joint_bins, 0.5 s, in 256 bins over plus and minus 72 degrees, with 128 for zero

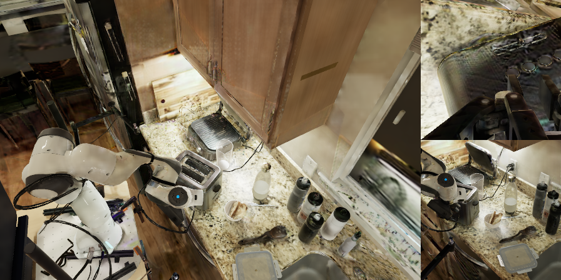R joints 22 -17 -38 -158 34 144 -67, 395 -19 167, 16 46 -87, -42 83 36, 23. Camera 258 -706 1340, 24 63 -74, 93 -36 0

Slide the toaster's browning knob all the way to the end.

138 138 118 129 150 123 103 68
